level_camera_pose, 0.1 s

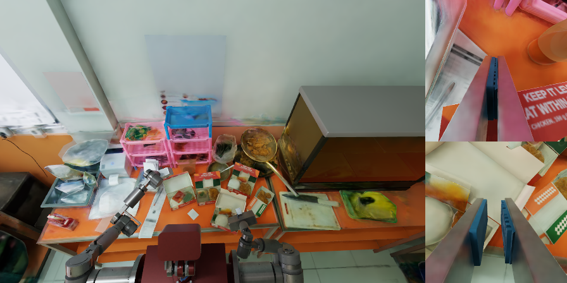R 179 1147 445, 3 76 65, 94 -23 23, 12. L -295 1161 703, 13 87 48, 92 -28 26, 0. Camera 1282, 1 75 66, 100 -2 0
R545787361503576565594477523012 L426790426513587548592472526000

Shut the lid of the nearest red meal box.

R549792356492568573585467540012 L427789424514586549592471526000
